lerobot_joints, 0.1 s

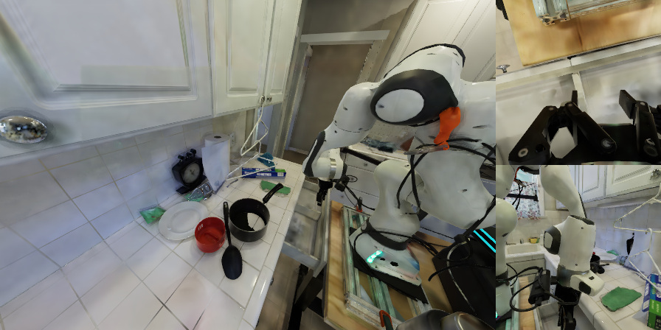R joints 47 27 -69 -164 57 154 -64, 197 -200 0, -18 1 -98, 21 98 -3, 62. Camera 321 561 584, 39 -76 -51, -87 -49 7
{"j1.pos": 46.8, "j2.pos": 27.5, "j3.pos": -68.7, "j4.pos": -164.2, "j5.pos": 57.4, "j6.pos": 153.6, "j7.pos": -63.6, "grip.pos": 70}

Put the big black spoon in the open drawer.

{"j1.pos": 55.6, "j2.pos": 31.0, "j3.pos": -71.3, "j4.pos": -163.6, "j5.pos": 55.0, "j6.pos": 149.9, "j7.pos": -52.5, "grip.pos": 75}
